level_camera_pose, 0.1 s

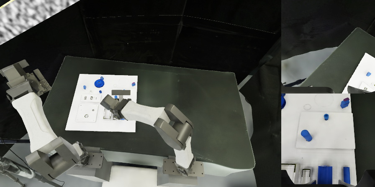R -75 856 373, 1 82 58, 100 -1 0, 46. L -453 665 393, -44 68 59, 80 -1 60, 72. Camera 899, 2 86 51, 100 -3 0
R481714343501582558600499500046 L387666348456568559580499560072

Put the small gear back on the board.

R483698344499581559600501500046 L392669353461571559584501555067
